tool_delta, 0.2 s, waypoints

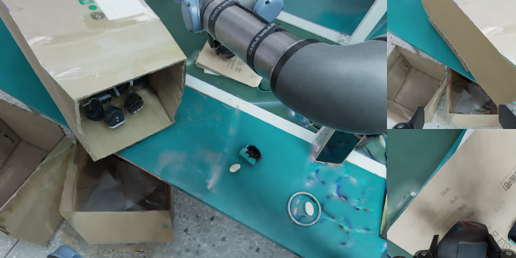R 124 709 675, 0 100 0, 95 0 31, 57. L -393 336 247, -5 88 47, 100 2 6, 88. Camera 756, 2 88 47, 100 -3 0

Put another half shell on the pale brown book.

R499500513500500500465
